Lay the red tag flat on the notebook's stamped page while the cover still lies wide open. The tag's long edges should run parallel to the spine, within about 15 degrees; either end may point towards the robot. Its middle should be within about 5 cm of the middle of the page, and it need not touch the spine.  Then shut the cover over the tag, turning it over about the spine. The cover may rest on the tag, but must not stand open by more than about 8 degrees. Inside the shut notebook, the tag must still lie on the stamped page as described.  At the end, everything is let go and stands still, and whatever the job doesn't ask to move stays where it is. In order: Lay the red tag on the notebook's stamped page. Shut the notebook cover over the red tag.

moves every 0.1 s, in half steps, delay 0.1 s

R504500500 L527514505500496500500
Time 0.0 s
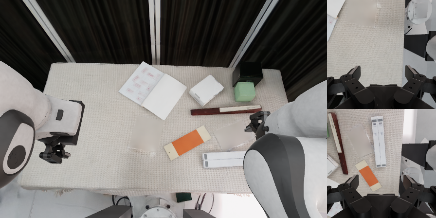C568 R564633276499600499497499400085e560548158 L439633282500600498496498400085e434548165

R509500500 L552526508500492500500
R512500499 L555528510500494500500
R512500499 L549526509500492500500
R509500500 L552526508501490498500
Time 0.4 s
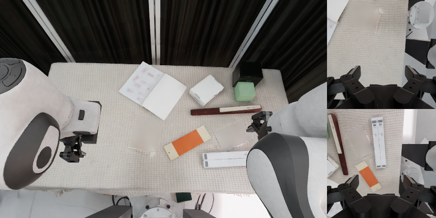C568 R565633276499600499496499400085e560548158 L448637283500600498501498400085e435547168

R509500500 L567534509500492500500
R507500499 L546524507
R507500499 L540520509500494500500
R509500500 L550522512501490498500
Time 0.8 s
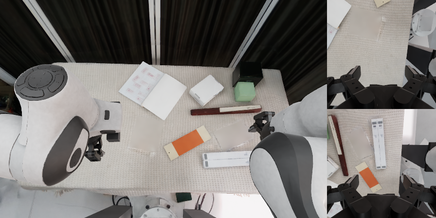C568 R566633276499600499496499400085e560548158 L458643285500600498506498400085e436545174

R512500499 L571534511500490500500
R509500500 L546524510500494500500
R507500499 L538518508500494500500
R507500499 L547522508501490498500
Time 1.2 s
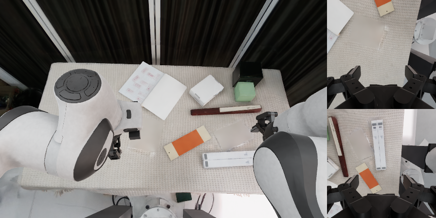C568 R568633276499600499496499400085e560548158 L469648286500600498511498401085e438543180

R512500499 L569536510500490500500
R509500500 L546526510
R507500499 L541518512500494500500
R507500499 L549520509503492499500
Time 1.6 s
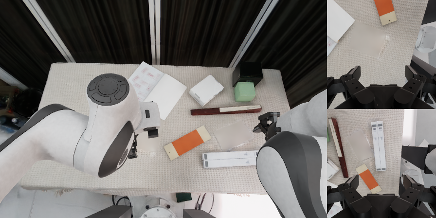C568 R569633276499600499496499400085e560548158 L479654288500600498517499401085e440541188

R511500501 L570534508500492500500
R509500500 L546526507498494499500
R509500500 L538520513500492500500
R509500500 L548522511502490501500
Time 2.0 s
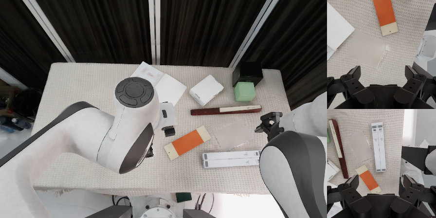C568 R571633276499600499496499400085e560548158 L490659289500600499522498403085e443541196

R511500501 L570534508502492501500
R506500501 L546524510
R506500501 L537520512500494500500
R509500500 L546522510500490500500
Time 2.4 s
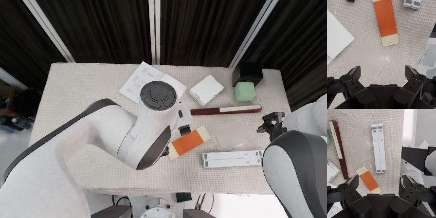C568 R572632276499600499496499400085e560548158 L500664291500600499528499404085e446541206

R512500499 L569534510500490500500
R509500500 L546526510
R506500501 L538520513500494500500
R509500500 L548522511502492501500
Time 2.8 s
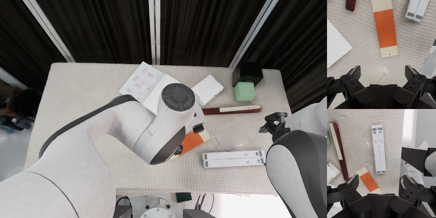C568 R574632276499600499496499400085e560548158 L511669293501600499533499406085e449543216

R512502499 L567536509502492501500
R509502500 L546528507500494500500
R506500501 L535526511500494500500
R508500502 L539530511502490501500
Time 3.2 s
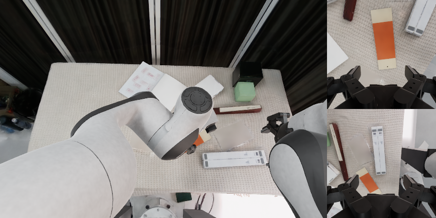C568 R575633276499600499496499400085e560548159 L521675294500600499538499407085e452546226

R511500501 L555544507500492500500
R509502500 L541536507500494500500
R506500501 L517526511
R506500501 L508524506502496501500
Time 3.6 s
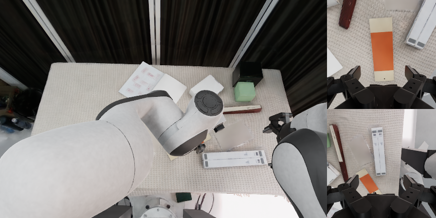C568 R577632276499600499496499400085e560548159 L529682295500600500543499410085e456550235

R506500501 L509530500500494500500
R506502501 L510526503
R504502500 L507518504
R504500500 L507514504500498500500
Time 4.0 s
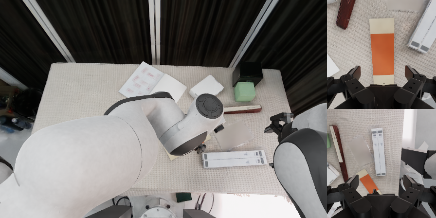C568 R577632276499600499496499400085e560548159 L530687295500600500545500411085e458553238

R504500500 L505516503
R504500500 L504516504500498500500
R504500500 L505516503
L506512501502498501500
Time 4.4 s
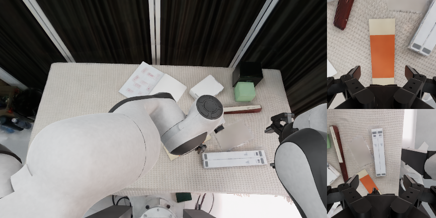C568 R578632275499600499496499400085e560548159 L531690296500600499546499411085e459554240

L504506502
hold
hold
hold
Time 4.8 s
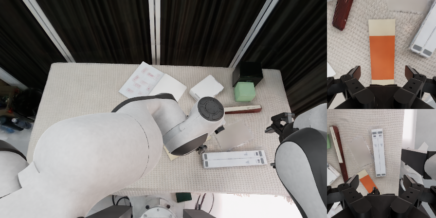C568 R578632276499600499497499400085e560548159 L532691296500600500547500412085e460555241

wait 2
L500528500
L500556500500498500500
L503576499
L504570500
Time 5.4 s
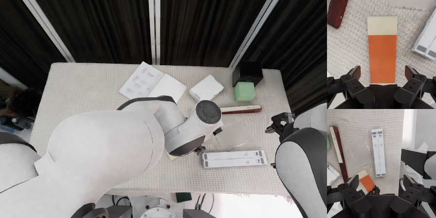C568 R578632276499600499497499400085e560548159 L532699295500600500547500412085e462558244

L504542502
L502518501
L501506503
L499504502500498500492
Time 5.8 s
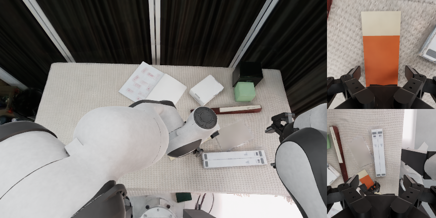C568 R578632276499600499497499400085e560548159 L532707295500600500547500412085e465563249

L500506500500498500492
L500504500500500500460
L502502501500500500460
L499500502500500500460
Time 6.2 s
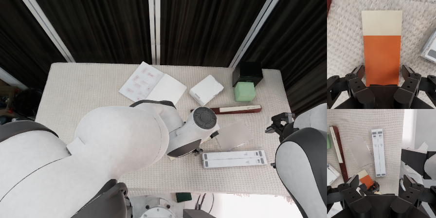C568 R578632276499600499497499400085e560548159 L532708296500600500548500412069e465563249

L499500497500500500460
L499500497500500500460
L499500497500500500460
hold
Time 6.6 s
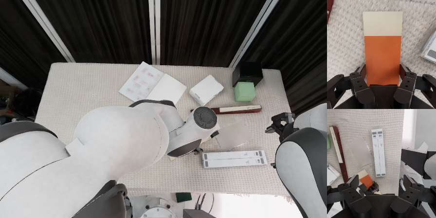C568 R578632276499600499497499400085e560548159 L532707296500600500548500412063e465563249

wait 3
L498488499
L498476499
L500448500
L500430500
L498452499
